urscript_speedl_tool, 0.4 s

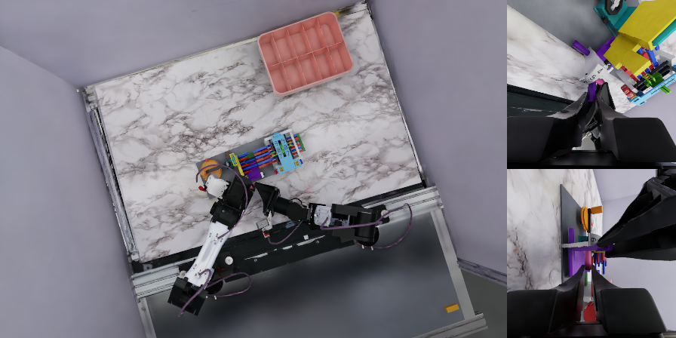R 11 1384 5, -92 22 31, -13 -95 29, 12. L -26 1345 -15, 7 95 32, 42 -32 85, 14. Camera 1462, 0 100 5, 100 0 0

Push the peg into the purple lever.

speedl(in_tool([-0.006, -0.003, -0.005, 0.00, -0.04, 0.00]), a=5) # right
rq_move(234) # right
speedl(in_tool([0.000, 0.000, 0.000, 0.00, 0.00, 0.00]), a=5) # left
rq_move(173) # left
